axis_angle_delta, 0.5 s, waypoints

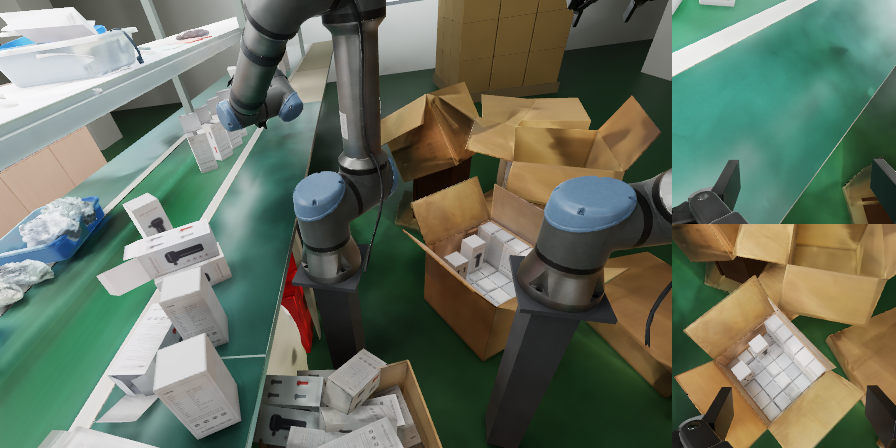R 376 -311 1176, 51 1 -86, 0 -100 -1, 88. L 474 572 966, 61 36 -71, 76 -52 39, 87. Camera -566 5 1314, 76 29 -59, 26 -96 -13

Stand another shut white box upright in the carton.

left position: -20.5 15.2 -2.3; rotation: 0.69 0.60 0.41 12.0; gripper: 8.8
